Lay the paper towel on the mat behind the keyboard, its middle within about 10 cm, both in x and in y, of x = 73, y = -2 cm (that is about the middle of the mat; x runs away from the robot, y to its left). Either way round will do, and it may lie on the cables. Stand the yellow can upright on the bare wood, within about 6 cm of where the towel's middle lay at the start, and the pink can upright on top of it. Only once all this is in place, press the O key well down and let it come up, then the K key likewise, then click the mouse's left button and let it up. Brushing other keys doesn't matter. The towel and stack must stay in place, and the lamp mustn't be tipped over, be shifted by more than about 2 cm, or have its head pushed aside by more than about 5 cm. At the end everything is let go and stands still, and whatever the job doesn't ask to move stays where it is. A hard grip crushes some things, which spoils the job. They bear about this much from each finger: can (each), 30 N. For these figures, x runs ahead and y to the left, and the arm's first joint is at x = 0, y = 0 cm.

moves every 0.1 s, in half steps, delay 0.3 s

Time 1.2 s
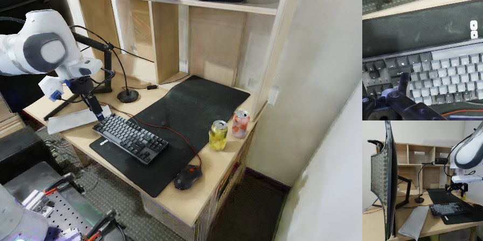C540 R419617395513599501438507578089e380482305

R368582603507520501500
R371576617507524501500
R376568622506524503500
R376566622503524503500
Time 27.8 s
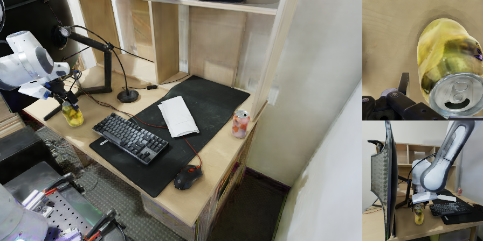C540 R369636440509599515410501543089e385494348

hold
hold
hold
hold
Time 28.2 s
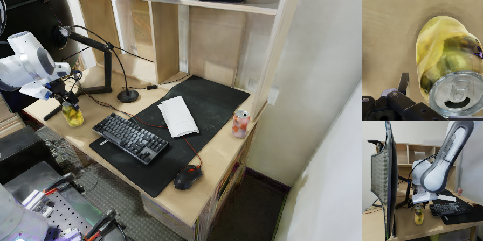C540 R369637441508598516410500543089e385494348

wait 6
R496486490
R493470482
R486438460
R481406439
R501400397496508501500
R525406361493510501500
R571428337492514500500
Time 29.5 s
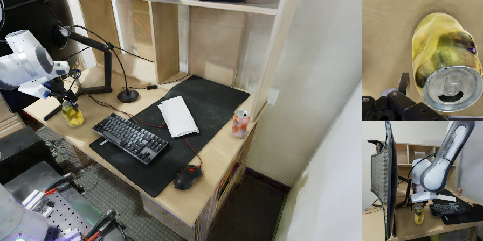C540 R367634441507598517410499543089e385493345

R607446327493514499500
R638460341494514500500
R658468358496512499500
R671472390499510499500
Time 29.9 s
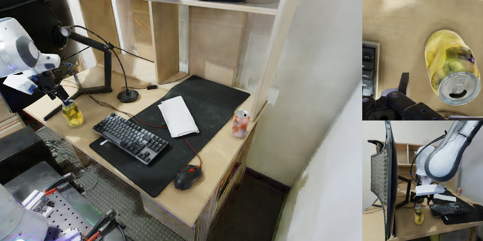C540 R370623428507599515413499549089e384486329

R675476414500506500500
R675482442501504501500
R674486464503500500500
R671492478
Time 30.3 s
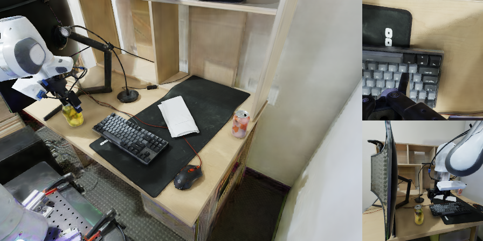C540 R393619412509599513417500555089e385482313

R671494489504498499500
R673496499
R675500507504498499500
R677502512
